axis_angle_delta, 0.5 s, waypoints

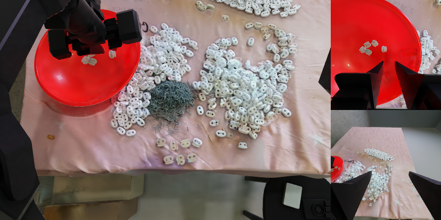R 352 -223 286, 78 1 -63, 2 -100 0, 86. L 468 190 83, 16 -6 -99, 17 -98 8, 26. Camera 185 18 555, 27 7 -96, 2 -100 -7

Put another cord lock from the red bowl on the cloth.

right position: 0.0 0.0 0.0; rotation: 0.01 0.43 0.90 0.1
left position: 2.6 1.5 -3.9; rotation: -0.24 -0.02 0.97 2.1; gripper: 2.7
